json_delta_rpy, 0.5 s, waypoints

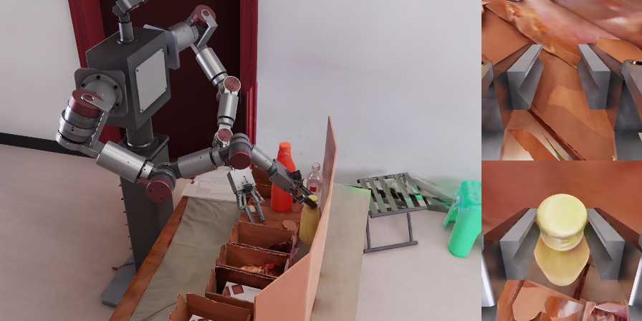R 670 -115 296, 65 29 -70, 41 -91 0, 35. L 475 -119 155, 57 -56 -59, -68 -73 4, 28. Camera 903 -1478 1393, -28 78 -56, 94 34 0

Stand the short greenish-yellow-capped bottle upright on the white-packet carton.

{"right": {"position": {"x": 6.0, "y": -6.3, "z": 54.9}, "rotation": {"roll": 0.2, "pitch": -1.0, "yaw": -0.5}, "grip": 0.00}, "left": {"position": {"x": -1.5, "y": 0.6, "z": -1.5}, "rotation": {"roll": -0.1, "pitch": 0.5, "yaw": -0.3}}}
